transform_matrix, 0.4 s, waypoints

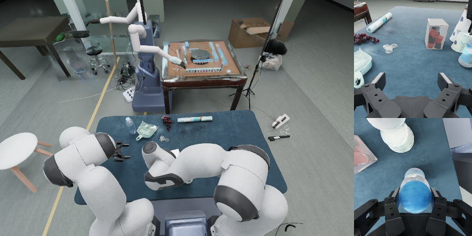R 276 159 138, -1 0 -100, -96 26 1, 47. L 428 376 132, 26 -84 -47, -96 -29 0, 85. Camera -67 17 1117, 63 2 -78, 1 -100 -2
right matrix: -0.264 -0.965 -0.010 0.276 -0.965 0.264 0.001 0.159 0.001 0.010 -1.000 0.138; gripper: 0.047
left matrix: 0.137 -0.957 0.256 0.428 -0.450 -0.291 -0.845 0.376 0.883 0.001 -0.470 0.132; gripper: 0.085

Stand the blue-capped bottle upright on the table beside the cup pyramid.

right matrix: -0.266 -0.964 -0.006 0.277 -0.964 0.266 0.003 0.160 -0.001 0.007 -1.000 0.128; gripper: 0.008
left matrix: 0.138 -0.957 0.255 0.428 -0.450 -0.290 -0.845 0.376 0.883 0.001 -0.470 0.132
